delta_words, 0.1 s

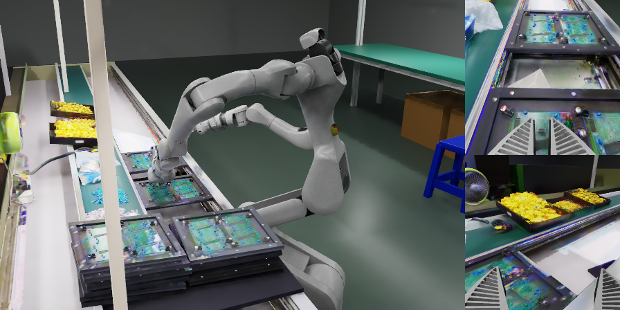R -247 698 2250, -86 33 38, 40 -2 92, 118. L -308 799 1850, -26 64 73, 94 -1 34, 17. Base. Camera 806, 0 34 94, 100 0 0

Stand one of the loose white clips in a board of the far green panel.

R right 0 tipaway 0 L away 1 tipnear 7 tipright 3 open 1 B500500500
